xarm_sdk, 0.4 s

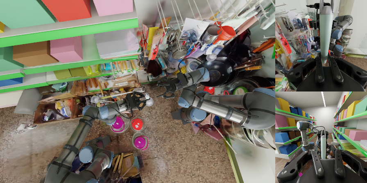R 245 -142 932, -4 99 -9, 100 4 0, 53. L 242 -96 833, 3 -96 -28, -100 -3 0, 23. Camera 144 12 1637, 20 -7 -98, -32 -95 0
right.set_servo_cartesian([244.6, -141.8, 931.7, -178.9, -84.6, 91.1])
right.set_gripper_position(516)
left.set_servo_cartesian([242.5, -96.4, 833.1, 179.1, -74.0, -87.4])
left.set_gripper_position(226)

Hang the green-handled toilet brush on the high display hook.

right.set_servo_cartesian([240.7, -83.0, 930.5, -183.0, -81.6, 95.1])
right.set_gripper_position(509)
left.set_servo_cartesian([242.5, -96.4, 833.1, 178.9, -74.1, -87.1])
left.set_gripper_position(3)
